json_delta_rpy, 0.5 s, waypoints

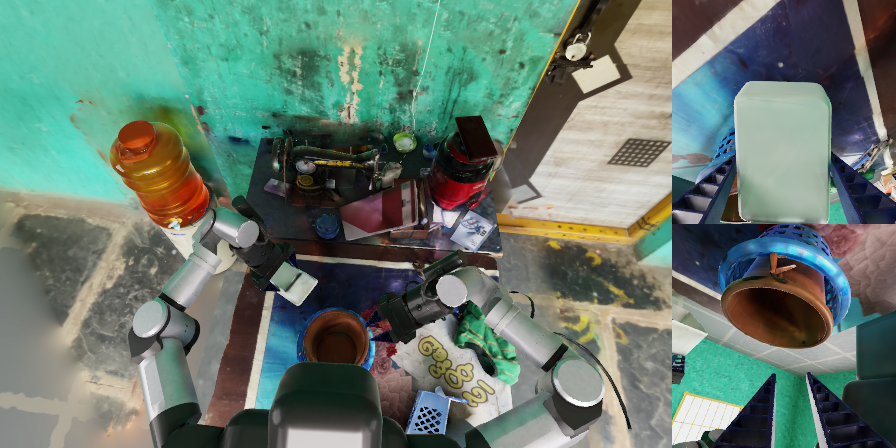R 301 -110 247, -14 62 -78, -84 -49 -24, 30. L 465 128 185, -4 -32 -94, 82 -55 15, 80. Camera 25 -50 1274, 50 3 -87, 4 -100 -1

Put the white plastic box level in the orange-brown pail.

{"right": {"position": {"x": 49.6, "y": 16.7, "z": 22.1}, "rotation": {"roll": 17.4, "pitch": 13.2, "yaw": -18.8}, "grip": 0.27}, "left": {"position": {"x": -10.4, "y": -57.5, "z": 50.9}, "rotation": {"roll": -28.2, "pitch": 16.5, "yaw": 7.8}, "grip": 0.37}}
